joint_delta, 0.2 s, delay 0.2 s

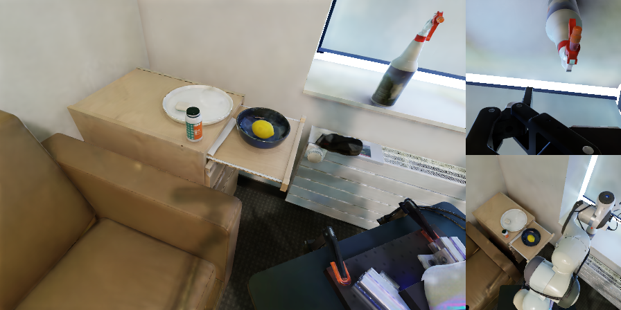R joints -40 8 4 -102 -3 133 0, 563 -421 443, 30 -26 -92, 60 80 -3, 89. Camera 62 417 484, 66 -28 -70, -33 -94 7

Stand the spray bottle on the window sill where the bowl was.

R498504501503517497490501
